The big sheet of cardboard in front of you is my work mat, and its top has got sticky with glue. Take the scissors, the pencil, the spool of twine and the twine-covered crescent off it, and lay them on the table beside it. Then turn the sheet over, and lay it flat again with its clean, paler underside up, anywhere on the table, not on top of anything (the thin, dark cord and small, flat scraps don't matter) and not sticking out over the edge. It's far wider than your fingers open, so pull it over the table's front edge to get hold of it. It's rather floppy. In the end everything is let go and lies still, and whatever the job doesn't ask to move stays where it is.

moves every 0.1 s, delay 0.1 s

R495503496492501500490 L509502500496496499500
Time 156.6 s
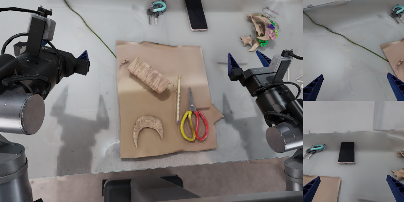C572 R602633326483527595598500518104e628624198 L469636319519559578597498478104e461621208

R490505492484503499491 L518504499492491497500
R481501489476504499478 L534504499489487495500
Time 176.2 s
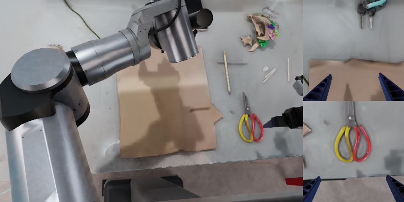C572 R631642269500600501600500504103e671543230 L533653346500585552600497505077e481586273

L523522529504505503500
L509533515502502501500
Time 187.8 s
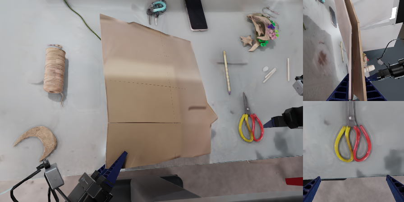C572 R631642269500600501600500504103e671543230 L507626251558506581533407483020e459572152

L464459532523505526490
L469462529524505527490
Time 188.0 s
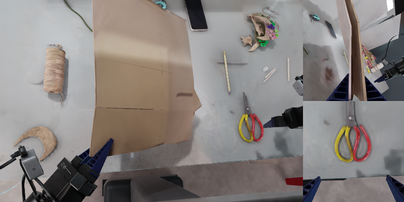C572 R631642269500600501600500504103e671543230 L499618258560503580548419467020e456571153

L477469525524505527490
L483475522524505528490
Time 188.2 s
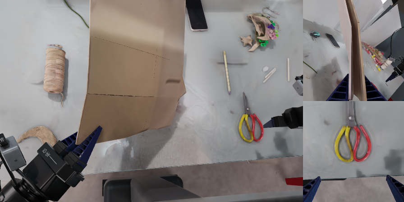C572 R631642269500600501600500504103e671543230 L493611264562501578561436453020e454572155

L490482517520504524490e491510509
L494486513517503519490e493508507
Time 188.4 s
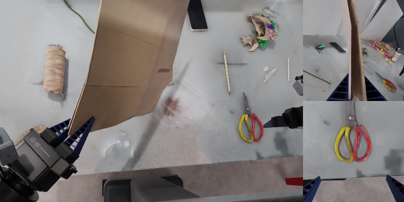C572 R631642269500600501600500504103e671543230 L490607268564500577569458442020e453574157

L497491510516503518490
L498492509516502518490
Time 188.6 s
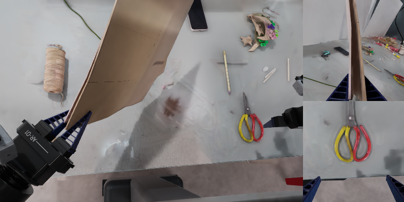C572 R631642269500600501600500504103e671543230 L488605270566500575573475436020e452576158

L498495508519502521490
L499497507523503525490
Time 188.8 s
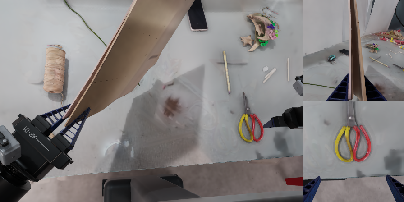C572 R631642269500600501600500504103e671543230 L488605272567500574574494433020e452579159

L499501505524504526490
L499504503524504526490
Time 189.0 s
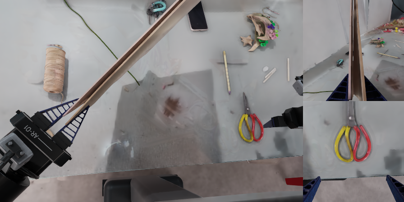C572 R631642269500600501600500504103e671543230 L487605273569500573571520433020e453584160

L500506500521502521490
L500507498519502518490
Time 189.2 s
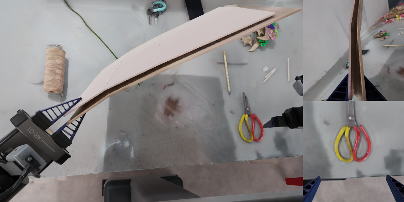C572 R631642269500600501600500504103e671543230 L487607274570500571564543437020e455589161

L501510497517502516490e508514503
L501511497516502516490e507513504
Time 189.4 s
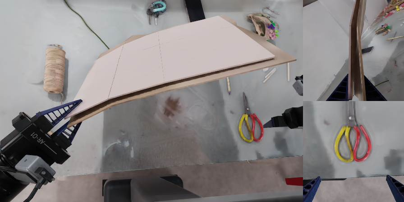C572 R631642269500600501600500504103e671543230 L487609273571499570557560443020e458592161

L502518493519503520490
L502524491523503524490
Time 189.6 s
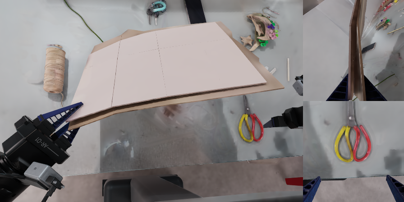C572 R631642269500600501600500504103e671543230 L487612272572500569547574451020e460595162

L502533489524503524490
L502539487523504525490
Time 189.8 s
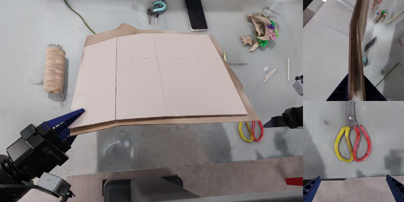C572 R631642269500600501600500504103e671543230 L487618269574501567530589465020e464600162

L502548485521503524490e510514507
L502553484520502524490e506510506
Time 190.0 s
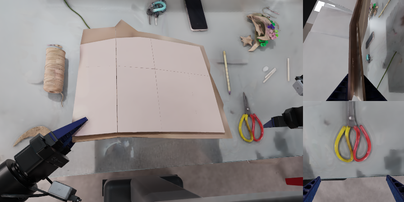C572 R631642269500600501600500504103e671543230 L487627266575503566512598481020e467605164

L502553487513502519490
L501547493507502515490
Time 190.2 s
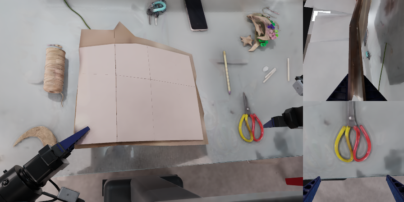C572 R631642269500600501600500504103e671543230 L487639263575508565495600495020e469607165

L501541499504501513490e494503507
L501538501501500511490e491500505
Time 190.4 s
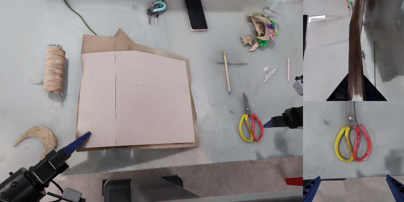C572 R631642269500600501600500504103e671543230 L487648262575513565484599500020e469608167

L501536500499501510490
L502532501500501509490
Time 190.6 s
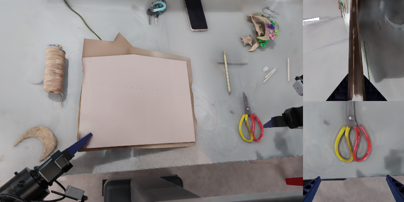C572 R631642269500600501600500504103e671543230 L487657261574519565476597500020e468609168

L501517502500500505490
L501504502e497499501
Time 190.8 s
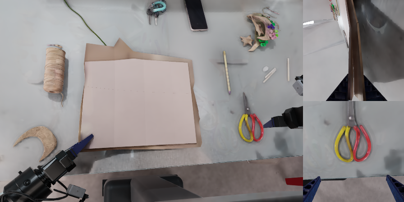C572 R631642269500600501600500504103e671543230 L487662261573523565470595500020e468610169

L500498502
hold
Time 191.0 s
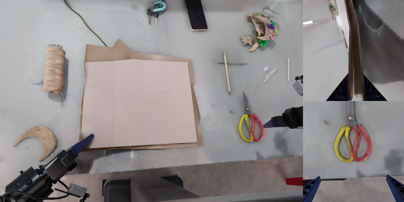C572 R631642269500600501600500504103e671543230 L487663262572523565470595499020e468610169

hold
hold
